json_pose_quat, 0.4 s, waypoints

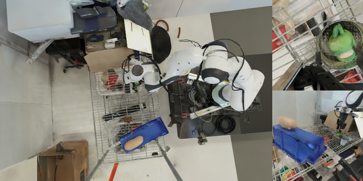R 631 -147 71, 5 -1 -100, -91 41 -5, 57. Camera 633 78 1524, 0 -9 -100, -100 4 0
{"arm": {"position": [0.631, -0.147, 0.071], "rotation": [0.018, -0.541, 0.841, -0.016], "gripper": 0.057}}

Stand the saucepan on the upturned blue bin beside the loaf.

{"arm": {"position": [0.646, -0.141, 0.093], "rotation": [0.006, -0.377, 0.926, -0.005]}}
